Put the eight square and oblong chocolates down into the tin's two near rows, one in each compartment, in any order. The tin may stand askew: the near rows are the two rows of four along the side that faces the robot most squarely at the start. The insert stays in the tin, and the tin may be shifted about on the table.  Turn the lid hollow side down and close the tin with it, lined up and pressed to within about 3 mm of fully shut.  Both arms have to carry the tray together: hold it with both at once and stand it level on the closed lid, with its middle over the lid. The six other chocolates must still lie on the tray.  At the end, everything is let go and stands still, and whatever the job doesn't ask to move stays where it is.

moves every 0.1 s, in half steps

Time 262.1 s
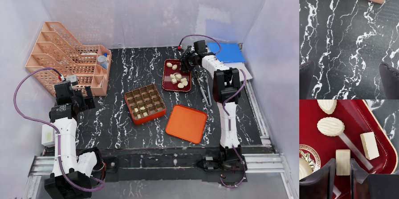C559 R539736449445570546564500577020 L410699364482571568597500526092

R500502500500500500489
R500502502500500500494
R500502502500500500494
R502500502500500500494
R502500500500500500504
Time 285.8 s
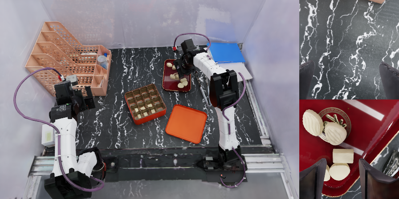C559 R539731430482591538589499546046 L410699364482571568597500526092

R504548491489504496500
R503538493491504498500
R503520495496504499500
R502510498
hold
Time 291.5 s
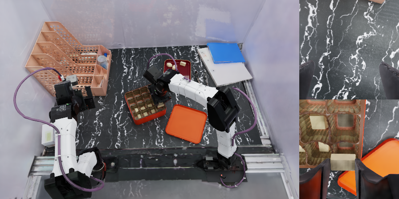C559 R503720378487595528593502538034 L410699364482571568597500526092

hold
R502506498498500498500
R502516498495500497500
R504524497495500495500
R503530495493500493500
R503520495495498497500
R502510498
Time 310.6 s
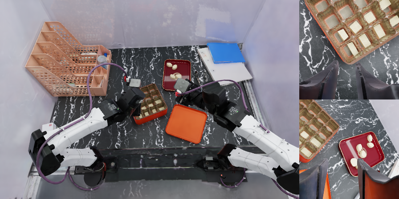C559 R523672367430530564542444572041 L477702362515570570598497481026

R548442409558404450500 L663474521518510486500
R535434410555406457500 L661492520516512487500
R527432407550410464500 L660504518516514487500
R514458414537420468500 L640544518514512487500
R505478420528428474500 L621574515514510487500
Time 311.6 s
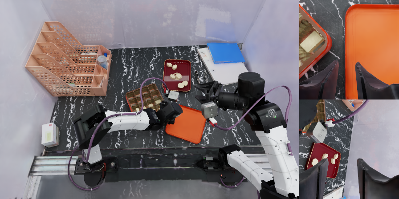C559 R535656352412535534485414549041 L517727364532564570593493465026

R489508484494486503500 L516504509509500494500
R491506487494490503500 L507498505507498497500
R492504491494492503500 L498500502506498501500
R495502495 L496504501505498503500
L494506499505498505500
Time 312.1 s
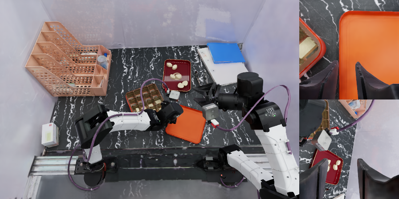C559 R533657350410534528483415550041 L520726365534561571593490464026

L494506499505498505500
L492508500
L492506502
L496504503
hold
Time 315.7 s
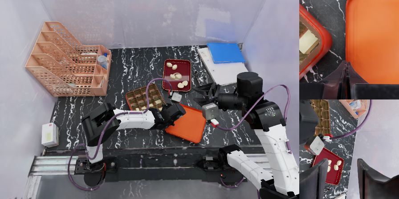C559 R533657350410535528483415550041 L516729364527570566593501462002

L426302518475522476499
R490512490 L384330521460534471499
R482526481 L362364515448544471499
R467546468 L373394498444554472499
R460566463 L392410478443562470499
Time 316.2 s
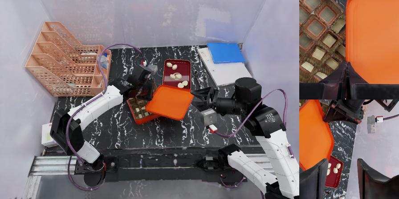C559 R530659345409533525482414548041 L492700377544577546587475459002

R465562476496506499500 L431426460452560473499
R476548492498512500500 L460442451461554475499
R490526510500516500500 L490468447472542483499
R495516517500514500500 L504484448481532487499
R499510516500510500500 L510484459492522489499
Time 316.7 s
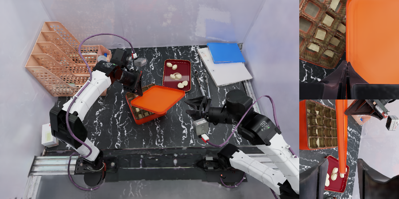C559 R526665341410534527483415549041 L483694374558579520575458449002

R498510511500506500500 L511480473498514490499
R497514507 L511480482500510492499
R497514505 L509480486502508491499
R496514503 L508480488503506493499
R498506498 L507482493503504493499
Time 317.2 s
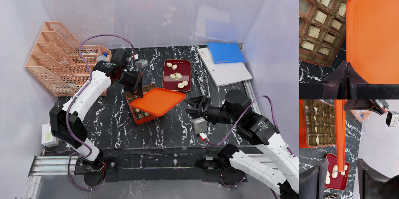C559 R526667343411534529484415550041 L484693372561578516572455447002

L503484495
L502486498
L500488498
L500492500
hold
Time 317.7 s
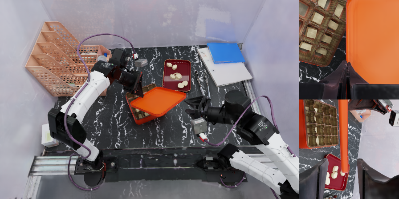C559 R526667343410534529484415550041 L484691371563576517570454446002

hold
L498504502
L500504502
L500504500
L500504500
L498504502
L498504502
L500504500
L500504500
L500504500
L498504502
L498504502
R481506506 L498504502
R459512510 L500504500
R442518517 L500504500
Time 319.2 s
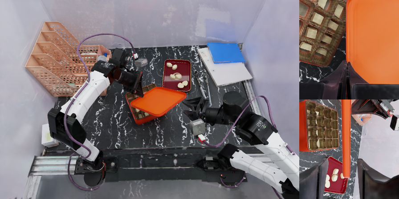C559 R523668341410534526482415549041 L484691371563576517570454446002

R437520531 L500504500
R444516537500510500500 L498504502
R452506536503510504500 L498504500
R468494527505508505500 L500504500
R484488521505508505500
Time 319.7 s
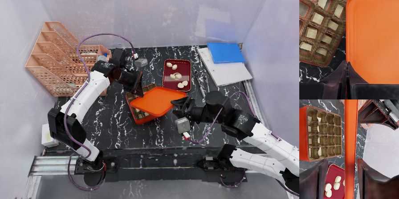C559 R513673345411537526480416551041 L484691371563576517570454446002

R493486516505506505500
R496488511503504504500 L498504502
R496492509
R497492507
R497494507
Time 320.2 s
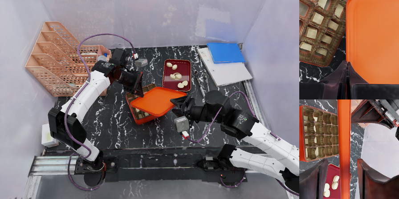C559 R513672346411535527482416550041 L484691371563576517570454446002

R499494504
R499494504
R500494502
R500494500
R500496500
R500494500
R500496500
R500494500
R500496500
R500494500
R500496500
R500496500
R500496500
R500496500
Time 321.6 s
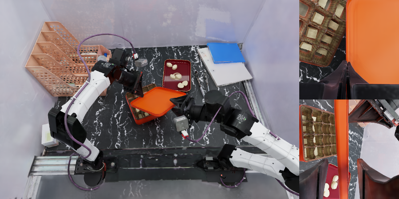C559 R513672346411535528483415550041 L484691371563576517570454446002

hold
hold
hold
hold
R500502500500500500460
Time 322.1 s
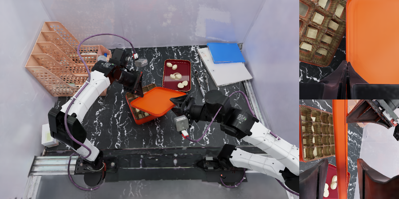C559 R513671347411535528483415550035 L484691371563576517570454446002

R500500500500500500460
R500500500500500500473
R500500500500500502487
R500500500500500502487
R500498500500500502487
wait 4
L500500498500500500525
L500500498500500500525
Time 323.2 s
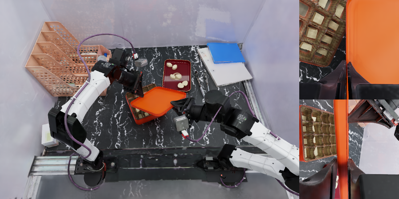C559 R513671346411535528483416551014 L484691371563576517570454446014

L500500498500500500522
hold
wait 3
L496480511
L490458522
L473436528505496507500
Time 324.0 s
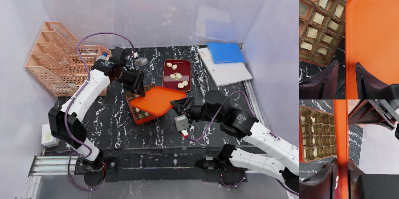C559 R513671347410534528484415551014 L484690372562576517571454446026

R500504500 L452424528511492512500
R502508498 L411442493520482531500
R502508498 L377462465529472545500
R501506504486502503490 L357476444535466556500
R502504512473502509490 L348474440542462557500
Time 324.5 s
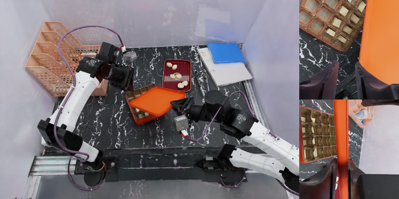C559 R513671347410534528484416552014 L469678370546581536583475451026

R503500524449506522490 L372480458536468550500
R502496532429508534490 L397494475525472544500
R494490534411508544490 L436506494512482532500
R489484529402506552490 L462512503505488524500
R483482526396504551490 L478510504501494516500
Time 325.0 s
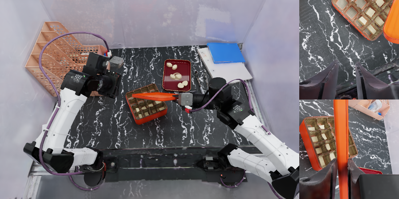C559 R515673357407528526506444583014 L455676365526581552592496460026

R478478525393504549490 L486504503502498510500
R473484530388506542490 L490502500502498508500
R472480534387508536490 L492502500501500506500
R469476541386510530490 L492502500501500506500
R468468545389512528490 L496502499
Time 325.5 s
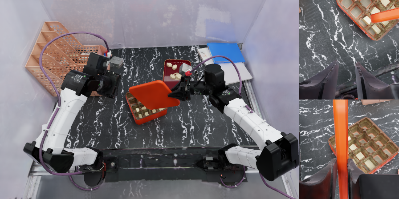C559 R511677367404523518521511597014 L453677366523582553592500461026

R464478548390514519490
R461494550386514510490
R457512553384516500490
R458526555380516493490
R459548551379518485490
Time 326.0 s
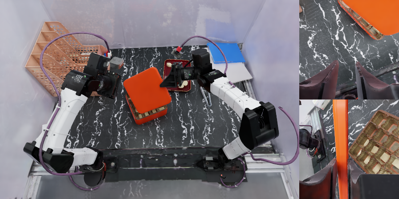C559 R503680382405529512529566570014 L453677366522582553592501461026

R458560545380516481490
R462574534394514480490
R467582529409512481490
R478570510434506486490
R482554500456504492490
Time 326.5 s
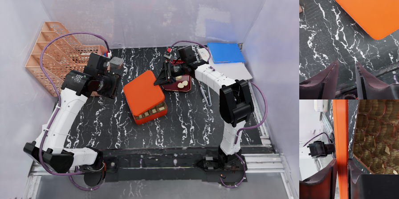C559 R497698393409542502541587526014 L453677366522582553592501461026

R488520490473500497490
R491496485484498499490
R491490485488498500490
R493490487490496500490
R493490487490496500490
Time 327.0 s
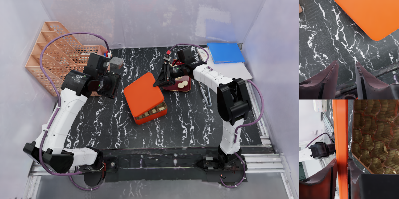C559 R496700393410543501542588521014 L453677366522582553592501461026

R493490487490496500490
R493492487492496500490
R495494487492498502490
R498496490494498501490
R501498494
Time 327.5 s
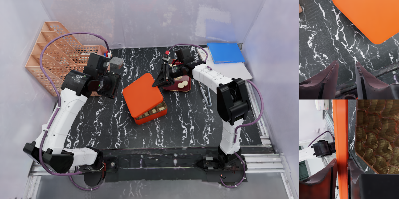C559 R495699392410543499542589519014 L453677366522582553592501461026

hold
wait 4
R499510504
R495522505498500500490
R495534505
R495546505
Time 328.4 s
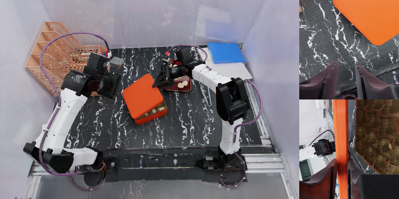C559 R495700391410543497542589517014 L453677366522582553592501461026

R499548504
R502548502
R511532504
R518518509
R525514512503500504490
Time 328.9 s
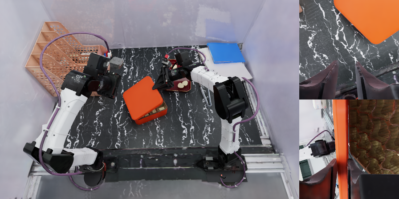C559 R495705392410543497542589516014 L453677366522582553592501461026

R527518511502498508490
R529528513498500513490
R526540509495498517490
R524548506494498520490
R520544506494498522490
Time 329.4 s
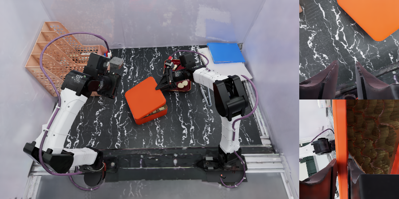C559 R499709393407536495535593513014 L453677366522582553592501461026

R520538508494500524490
R520532510494500524490
R522532510494500524490
R522532510494500524490
R522530510496502523490
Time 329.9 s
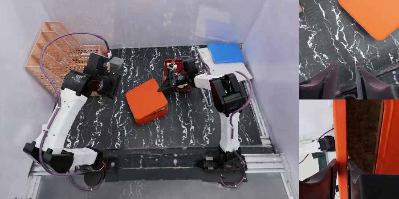C559 R502715394403523493523597507014 L453677366522582553592501461026

R520528508498502521490
R516518507501502516490
R512508508502502510490
R511502506503502506490
R511502504
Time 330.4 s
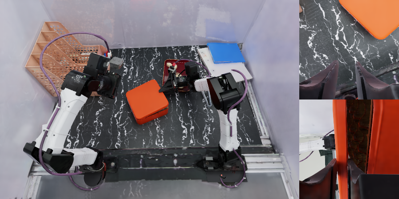C559 R503717395402515491515599505014 L453677366522582553592501461026

R511506504
R509508504
R509510502
R507510503
R504508501
